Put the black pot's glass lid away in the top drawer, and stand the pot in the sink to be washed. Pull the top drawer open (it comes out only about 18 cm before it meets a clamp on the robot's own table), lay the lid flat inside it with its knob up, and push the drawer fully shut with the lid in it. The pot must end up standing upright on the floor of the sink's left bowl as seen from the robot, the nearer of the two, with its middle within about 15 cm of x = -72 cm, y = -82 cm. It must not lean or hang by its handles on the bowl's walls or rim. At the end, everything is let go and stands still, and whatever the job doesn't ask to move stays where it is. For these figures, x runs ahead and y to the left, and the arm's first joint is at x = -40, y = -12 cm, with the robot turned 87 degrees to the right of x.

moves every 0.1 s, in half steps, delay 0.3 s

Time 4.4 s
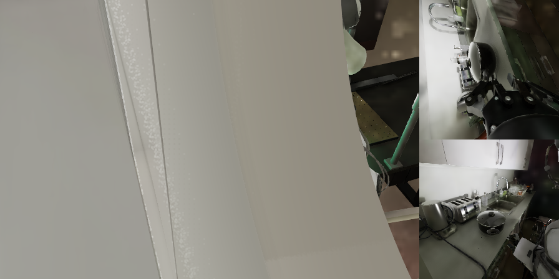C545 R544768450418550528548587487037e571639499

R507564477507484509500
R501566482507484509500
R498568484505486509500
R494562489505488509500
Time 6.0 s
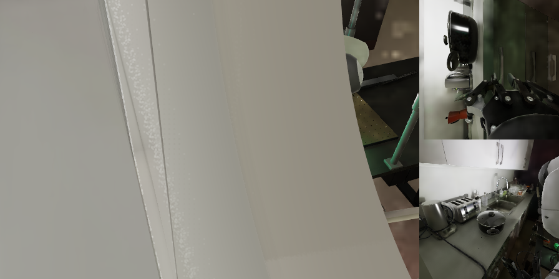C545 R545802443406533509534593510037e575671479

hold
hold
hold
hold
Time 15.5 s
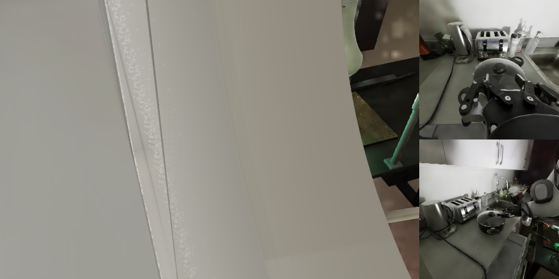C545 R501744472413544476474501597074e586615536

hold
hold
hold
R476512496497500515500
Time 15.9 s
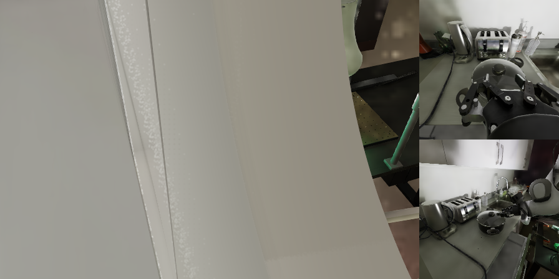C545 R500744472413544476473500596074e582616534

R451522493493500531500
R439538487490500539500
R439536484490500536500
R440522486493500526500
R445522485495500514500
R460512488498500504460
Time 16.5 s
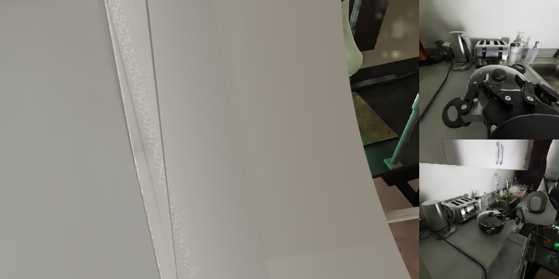C545 R491748471406523475474499596074e570622527

R475506491500500500460
R493502498500498500460
R496498498501498502460
R498500501500500500460
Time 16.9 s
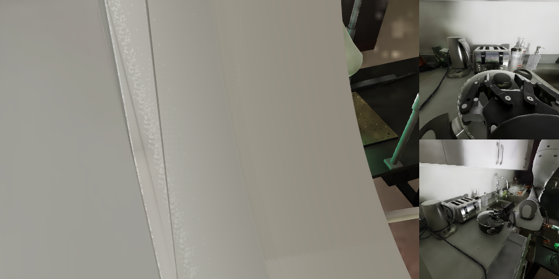C545 R481753468404514474474500597061e559630522

R500500500500500500460
R500500500500500500460
R500500500500500500460
R500486500
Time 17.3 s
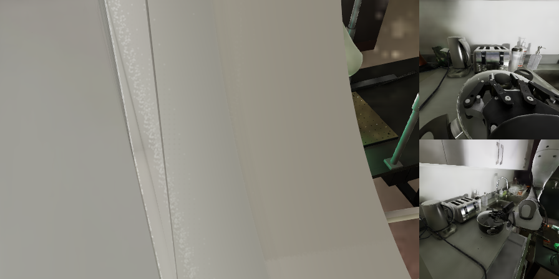C545 R480752468405514474473500596048e559630522

R500470500
R500440500
R498418501
R501444502
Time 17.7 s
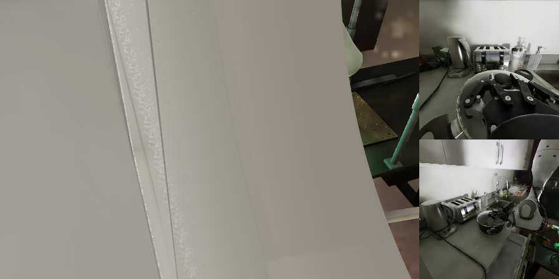C545 R480751468405515474473500596048e561628523

R501480502
R498504501
R497496500
R496488498
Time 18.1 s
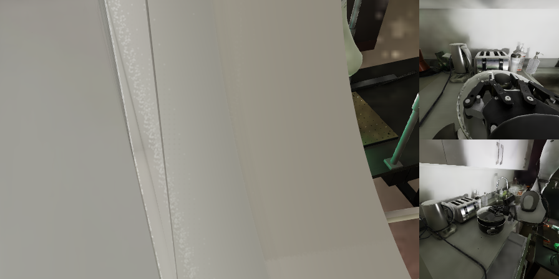C545 R481742468405515473473500596048e568623527

R500494500
hold
hold
hold
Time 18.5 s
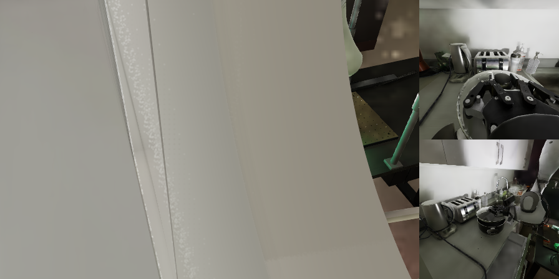C545 R480741468405514474473500596048e567623527

hold
R527492492
R556486484502500499490
R576482481502502496490
R573482483
R563486486502502496490
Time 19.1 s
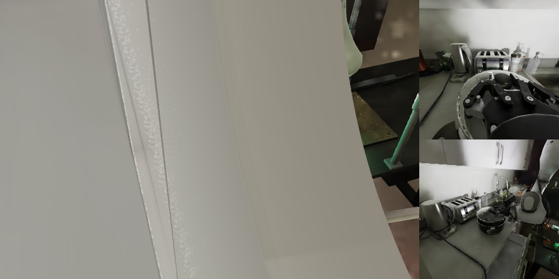C545 R483741467405514473473500596048e569622527

R564488485
R569486484502500496490
R570486483
R567490485501500494490
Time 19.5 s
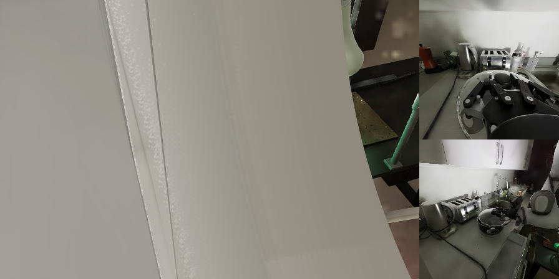C545 R499737462405517474473499596048e579618528

R566492484
R568494483502502493490
R569494484502502493490
R570498483504502492490
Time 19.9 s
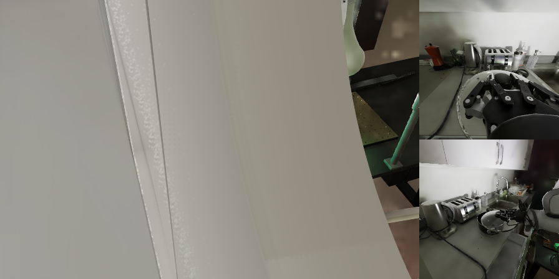C545 R513735458406520473472500596048e587616529

R569498484502500493490
R569504484503500490490
R568504483503500490490
R566504481503502490490
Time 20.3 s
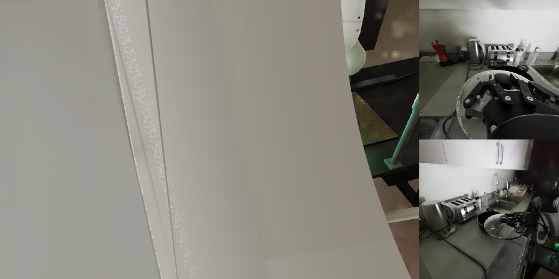C545 R528735455407525474473499596048e594615531

R568506480503502490490
R569510481504500489490
R569512481504500489490
R566518481505500486490
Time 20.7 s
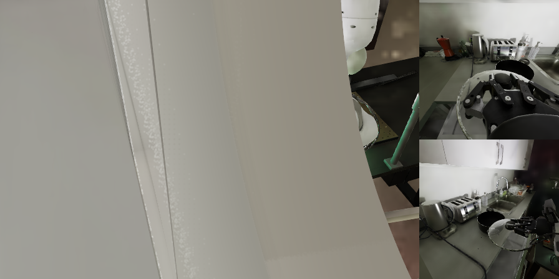C545 R542736451409532474473500596048e598614532

R562526479505502483490
R551544480507502479490
R542554482507500477490
R523568484507500474490
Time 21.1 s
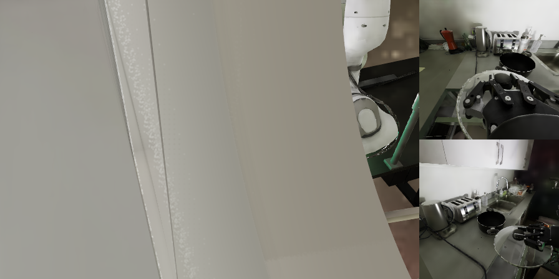C545 R556739447413542475472500596048e599615530

R507570489507500474490
R494572489507500474490
R493574491507498474490
R489570489506498478490
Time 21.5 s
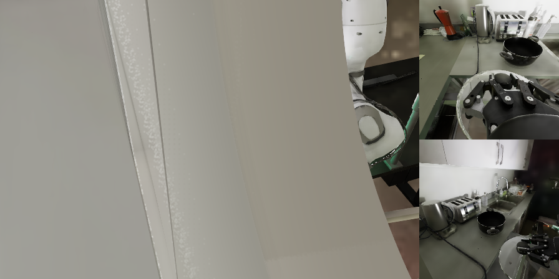C545 R561752445421557478473499596048e593617524

R489572489505500481490
R483570488503500485490
R480570488503500488490
R488540491501498494490
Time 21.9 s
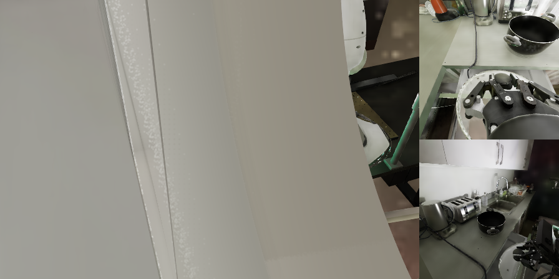C545 R559767444432570481472499596048e583622517

R489536493
R488532491
R482544494
R489532493
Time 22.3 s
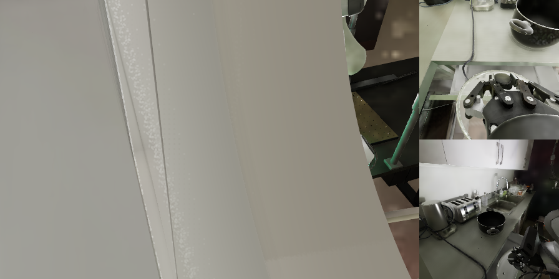C545 R556776442435574481471499596048e574629510

R495518494
R496514495
R493522498
R493522498
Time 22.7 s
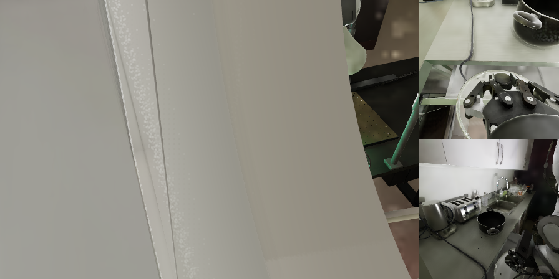C545 R553782441435574481471499596048e570633506

R495516497
R498514497
R498518497
R496518498
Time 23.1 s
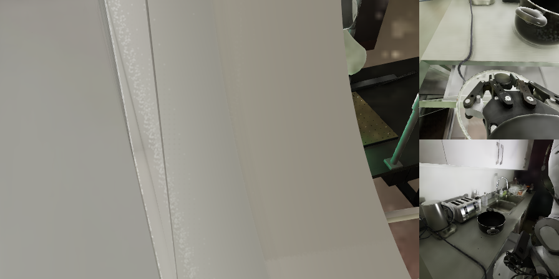C545 R551785441435574481471499596048e568635505

R499512498
R502504499
R504502499
R503502500
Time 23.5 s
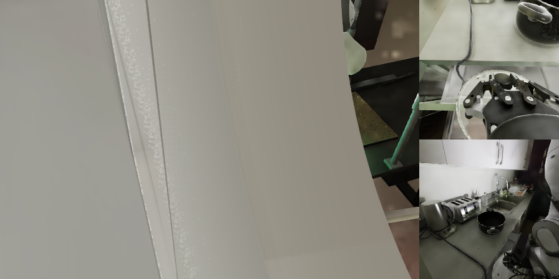C545 R549788440435574481471499596048e567637503

R503502500
R503502500
R503502500
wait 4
R485520497
R470540491
R460556488
R465556487
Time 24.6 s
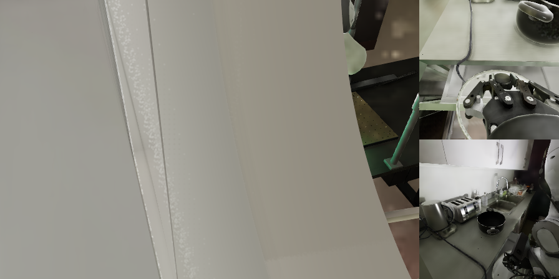C545 R549789440435574481471499596048e566640502

R469546486
R470542488
R469536489498500504490
R470532491498500507490
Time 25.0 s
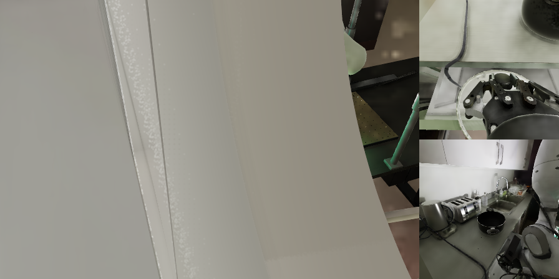C545 R542800438435574481471499596048e560648498

R473526488496500508490
R476526489496500508490
R477522493497500510490
R478520494497500510490
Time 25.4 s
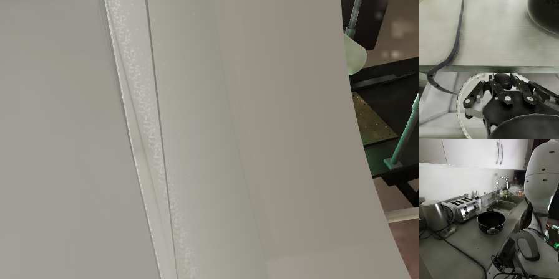C545 R536807436433571481472499596048e557655495

R484520492498498507490
R484520492498498507490
R488524497500500497490
R493528501503500490490
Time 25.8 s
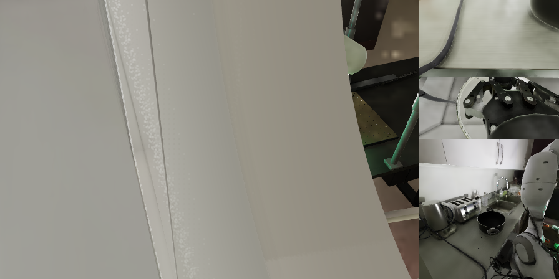C545 R531811435429567479472499596048e557660492

R497528500505500483490
R498528501505500483490
R507530502505500483490
R507526502505500486490
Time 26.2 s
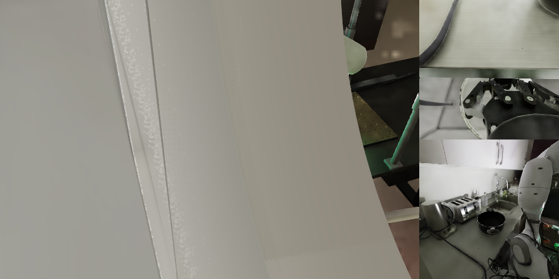C545 R530816434431569480472500596048e555664491

R506520501504500489490
R503510500502500493490
R504510502501500494490
R504514502502500493490
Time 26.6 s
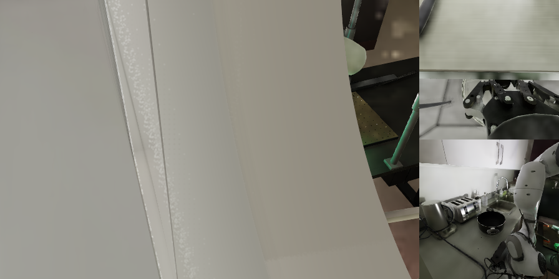C545 R530821434439577482472499596048e552666493

R506518501503500490490
R504520502503500490490
R504512502502500493490
R504510502
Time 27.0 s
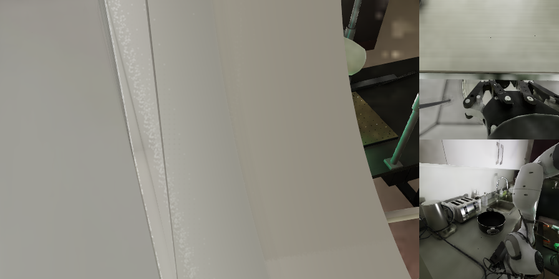C545 R531823435442580483472499596048e550668493

R502508503
R504508505
R504508505
R504508505
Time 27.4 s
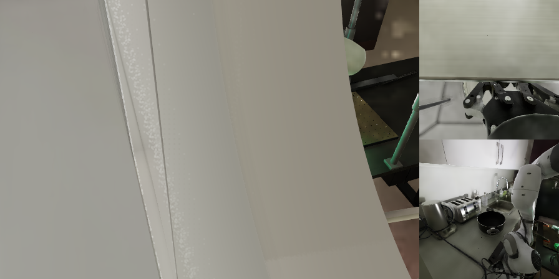C545 R531824434444581484471499596048e549669494

R502508503
R502506503
R502504503
R502504503
R502504503
R502504503
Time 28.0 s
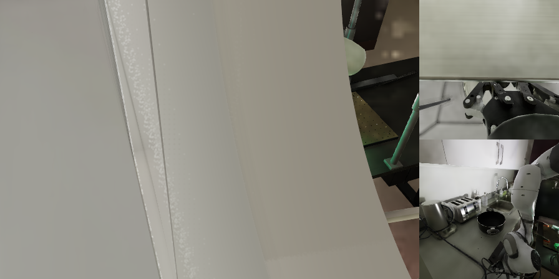C545 R531824434444582484471499596048e549669494

R502504503
R502504503
R502504503
R502504503
R502504503
R502504503500500500515
R502504503500500500515
R502504503500500500515
R500498500500500500509
R514462502498500507500
R536438510496500511500
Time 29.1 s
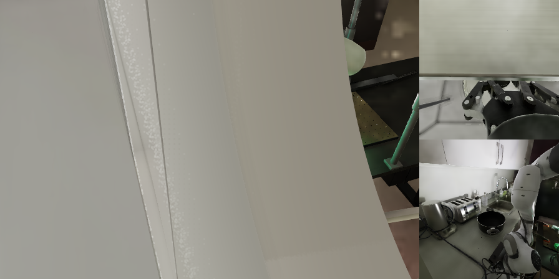C545 R532826435445582484472499596062e550668494

R552420518497500515500
R552422515497500515500
R555424515497500515500
R561418516497500515500
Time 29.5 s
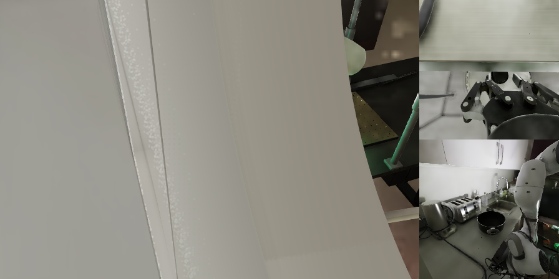C545 R538816436440578482471500596063e554661494

R568418513497502515500
R572424507497502515500
R569452504499500511460
R564472503498500507460
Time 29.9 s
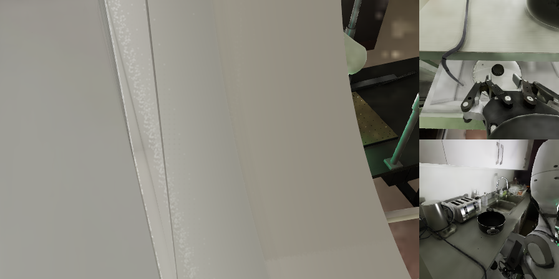C545 R548802438434572480471500596063e563650495

R560490496500502503460
R562496495500502503460
R569502491501502502460
R567504491501500502469
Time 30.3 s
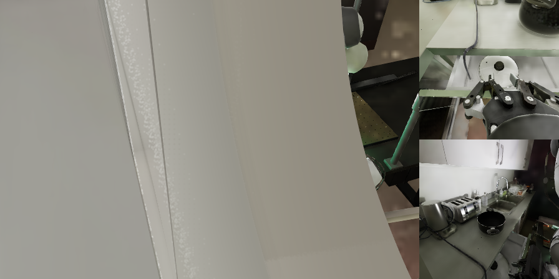C545 R564792438429567479471500596040e573644493

R564508491501500502479
R562510492501500502488
R552532492
R538548490
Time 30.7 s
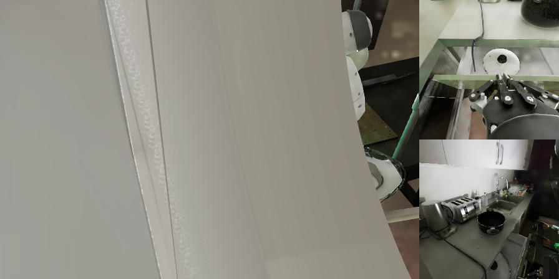C545 R577793436429567479471500596007e578647490

R511566494
R495570494
R484566492
R485564491
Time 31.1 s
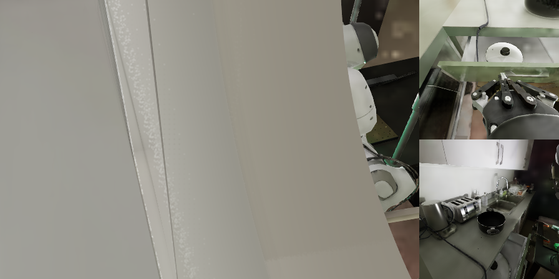C545 R587802435429567479471499596000e581656483

R480540490
R474518490
R470498488
R469498489
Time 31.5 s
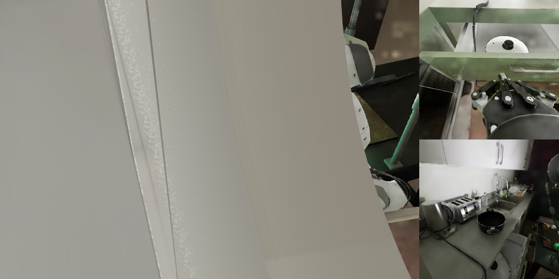C545 R583815433428567480471499596000e580665479

R464500490
R455498487
R438498483
R428498480
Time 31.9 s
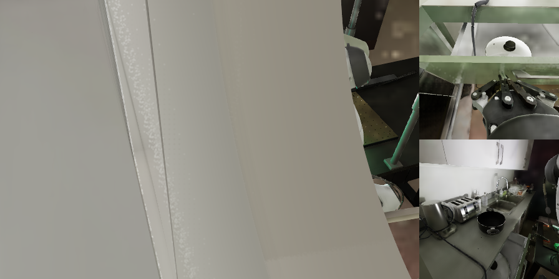C545 R578815431429567479471499596000e578666479

R426498480
R426498480
R431498480
R431498480
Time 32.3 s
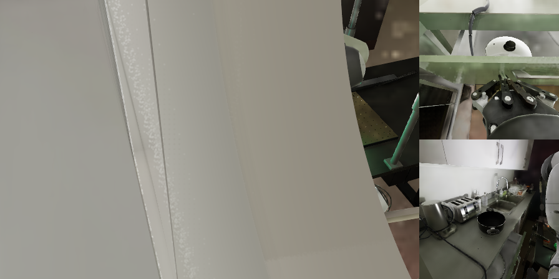C545 R565815428429567479471499596000e574666481

R430498479
R433498479
R455498487
R464500490
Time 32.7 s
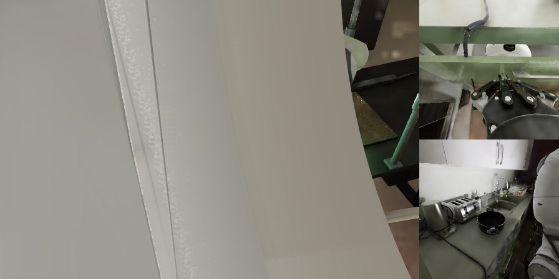C545 R552815424429567479471499596000e569666483

R473502491
R467502488
R471500489
R475498491
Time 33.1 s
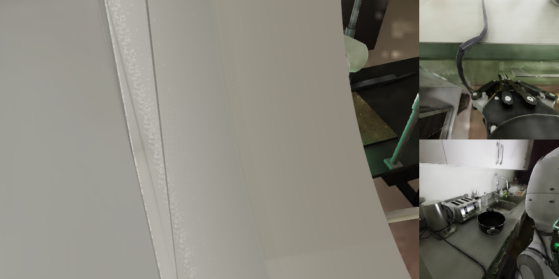C545 R544814422429567479471499596000e566666484

R479498493
R485500494
R485500494
R481500495
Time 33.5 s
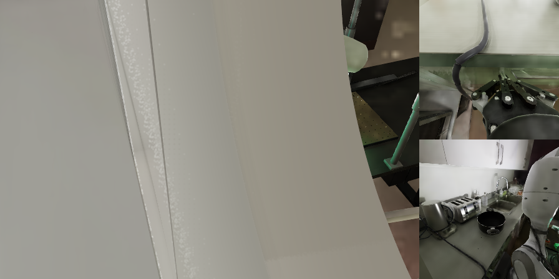C545 R539814420429567479471499596000e564667484

R479500493
R479500493
R486500495
R488498497
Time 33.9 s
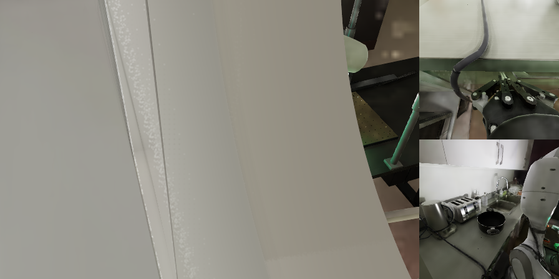C545 R537815419429567479471499596000e563667485

R488498497
R488498497
R488498497
R488498497
R488498497
R488498497
R488498497
R488498497
R488498497
R488498497
R488498497
R512484503
R536468510
R556446520500502500540
R560434524499504498540
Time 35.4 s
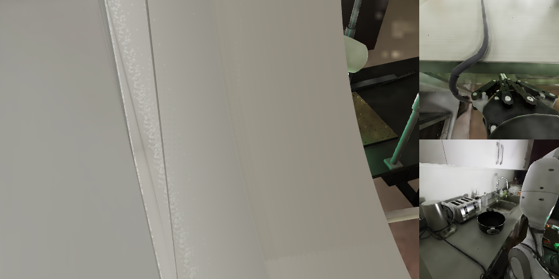C545 R537815419429567479471499596000e564666485

R537414524498504494540
R519398524498506491540
R509384524499508488531
R509384524497508487522
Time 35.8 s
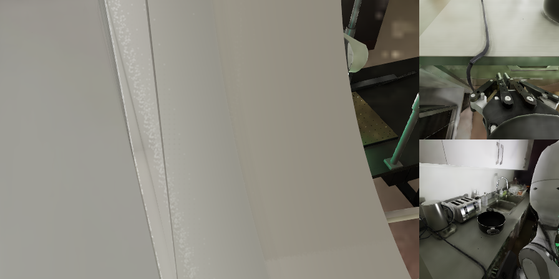C545 R548802423430568479473501596021e568654490

R511390524497506487513
R510390525499506488500
R500398533499510486500
R495408539498512484500
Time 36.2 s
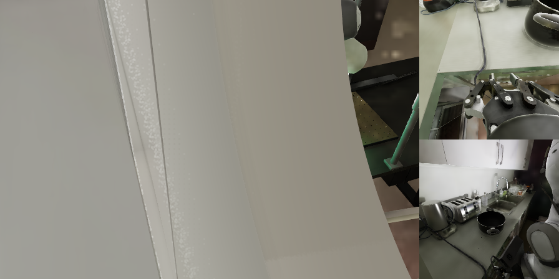C545 R549781426434573481478506597050e571637501

R478432550498512481500
R468448556497514480500
R463470557498514478500
R462478555498514481500
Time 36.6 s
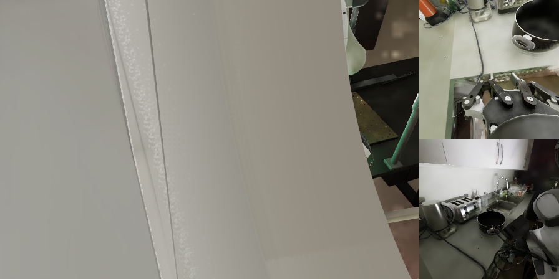C545 R547759433442580484487511599052e580622519

R462484555499514483500
R462484555498514481500
R461484554498514481500
R461486554498514481500
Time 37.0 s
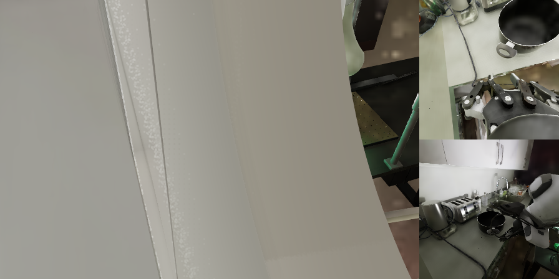C545 R540754443451586488499514599052e585617529

R462488552498514481500
R462486552496514482500
R461490554498516484500
R461492554499516483500
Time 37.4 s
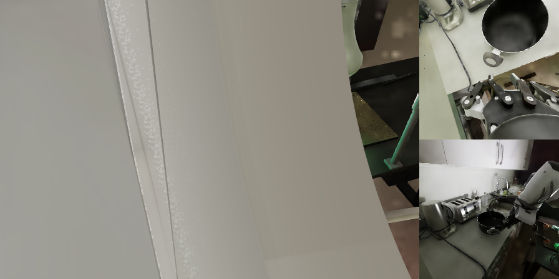C545 R530751455463592491513515598052e588614536

R460496552501516482500
R460496552501516482500
R461498551500516484500
R460498552500516484500
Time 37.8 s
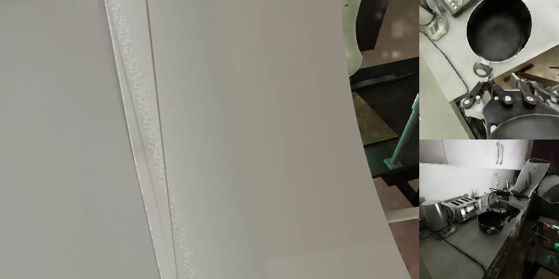C545 R521750467474596494527513595052e590613539

R460502552502518483500
R458504551501518482500
R475504527500510490500
R480504523501508492500
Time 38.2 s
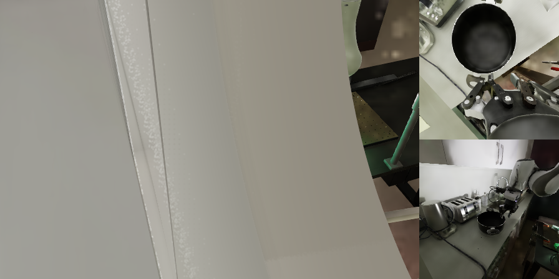C545 R512749478484599497541509591052e588613540

R484504525501510492500
R473502534501512489500
R482502519499506493500
R492502509501504494500
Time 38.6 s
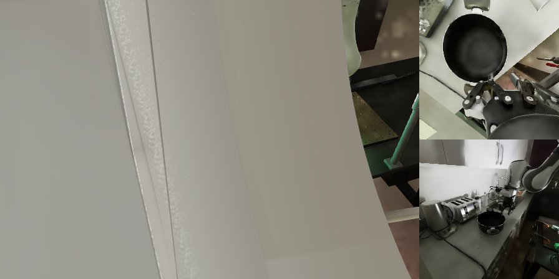C545 R507750485491600499550505587052e585614541

R493502511501506494500
R488502517501506494500
R489502511501504494500
R493502508
